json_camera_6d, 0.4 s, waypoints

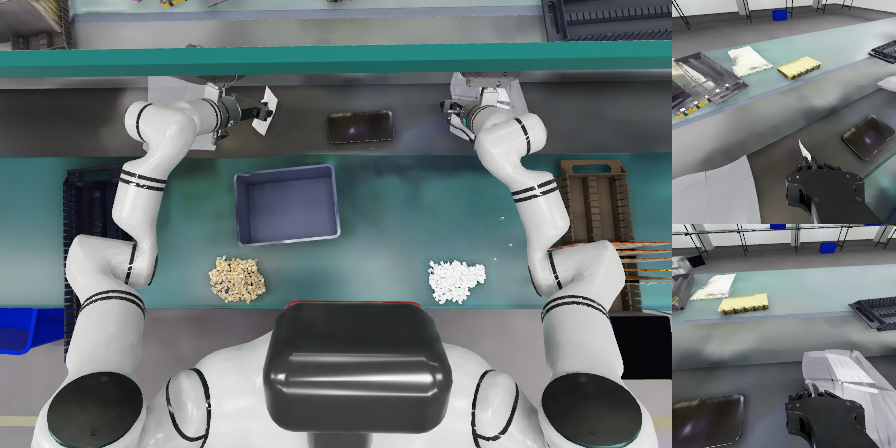R 275 -277 794, 4 -47 88, 100 4 -2, 9. L -168 -268 780, 28 -39 88, 89 44 -8, 8. Camera 822, -2 -12 -99
{"right": {"position": [0.275, -0.277, 0.794], "rotation": [0.024, -0.880, -0.475, 0.999, 0.038, -0.021], "gripper": 0.009}, "left": {"position": [-0.168, -0.268, 0.780], "rotation": [0.355, -0.805, -0.475, 0.892, 0.444, -0.085], "gripper": 0.008}}

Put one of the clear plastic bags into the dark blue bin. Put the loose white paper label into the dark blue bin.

{"right": {"position": [0.293, -0.280, 0.723], "rotation": [-0.023, -0.772, -0.636, 1.000, -0.017, -0.016], "gripper": 0.000}, "left": {"position": [-0.161, -0.197, 0.699], "rotation": [0.271, -0.834, -0.481, 0.937, 0.344, -0.069], "gripper": 0.000}}
